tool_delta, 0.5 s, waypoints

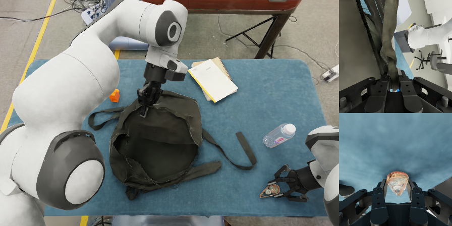R 398 839 45, -58 78 -23, 37 0 -93, 35. L -85 625 276, -31 62 -72, -42 -77 -48, 8. Camera 861, -1 92 39, 100 1 0

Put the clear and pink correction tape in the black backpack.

R487499492500500500465 L500500500500500500492
